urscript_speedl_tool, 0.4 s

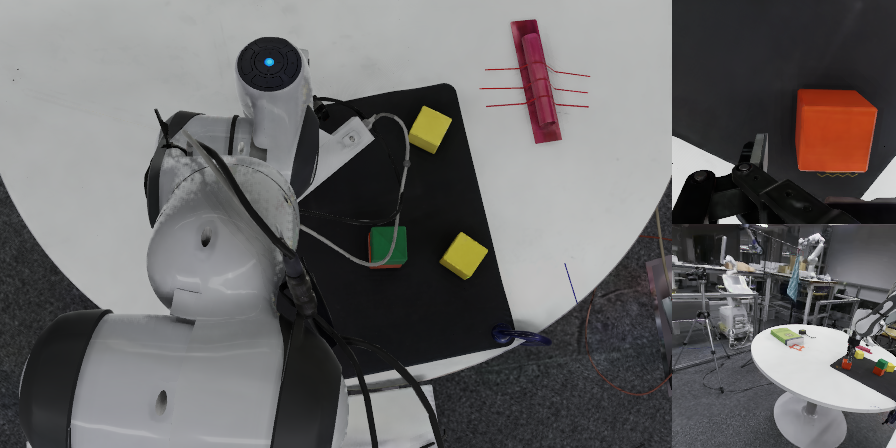R -80 1091 311, -1 100 -1, -77 -1 -64, 86. Camera 1153, -1 98 18, 100 1 0

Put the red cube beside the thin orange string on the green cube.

speedl(in_tool([0.000, 0.002, 0.045, 0.00, 0.00, 0.01]), a=5)
rq_move(1)
